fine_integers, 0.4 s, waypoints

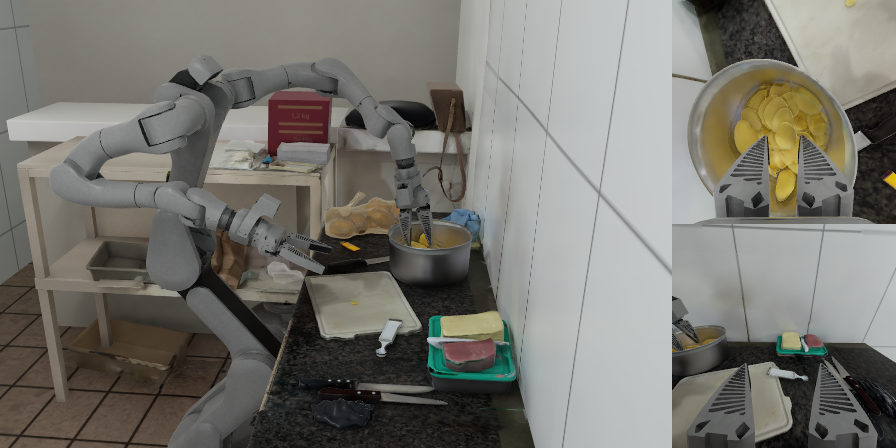R 357 -273 206, 93 -3 -36, -2 -100 3, 119. L 600 129 102, 20 -4 -98, -96 20 -21, 55. Camera 539 -1766 847, -10 93 -34, 99 10 0
35662,-27321,20617,25621,-68,17547,11852,59982,12917,10171,-18970,23225,-2445,5506

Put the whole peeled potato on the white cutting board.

35662,-27321,20617,25621,-68,17547,11852,61323,12857,11062,-18971,23224,-2444,5704
